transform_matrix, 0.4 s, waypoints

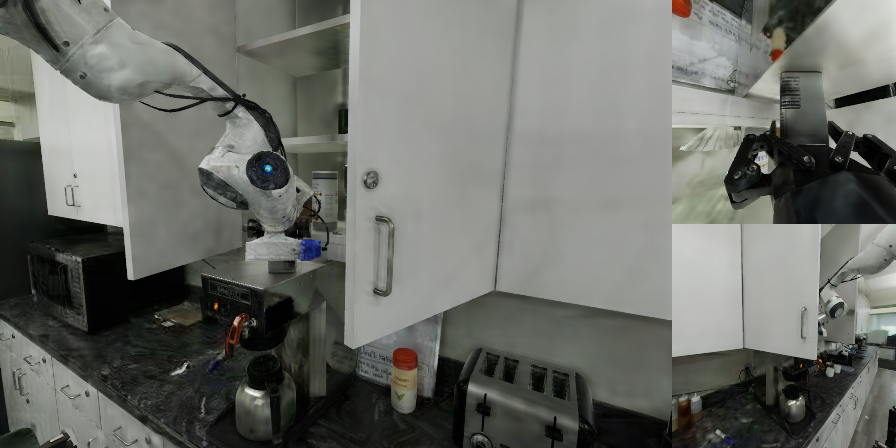R 662 63 528, 61 62 -50, -71 70 1, 89. Camera 111 -585 688, 76 64 -14, 64 -76 1
matrix: -0.356 -0.711 0.607 0.662 -0.349 0.703 0.619 0.063 -0.867 0.008 -0.498 0.528; gripper: 0.089

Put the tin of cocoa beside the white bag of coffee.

matrix: -0.352 -0.711 0.609 0.664 -0.350 0.703 0.618 0.063 -0.868 0.005 -0.497 0.529; gripper: 0.084
